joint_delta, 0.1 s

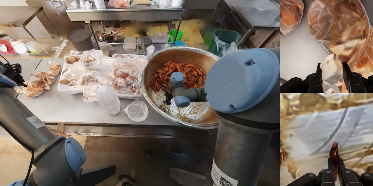R joints 96 -47 113 -156 -90 102, 532 -183 22, 0 0 -100, -99 11 0, 9. L joints -38 -159 -42 -70 90 111, 629 983 88, 0 -1 -100, -86 -51 0, 30. Camera 132 4 825, 51 3 -86, 3 -100 -2

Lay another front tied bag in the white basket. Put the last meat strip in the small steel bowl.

R499500500499500499491 L500502497504503500470
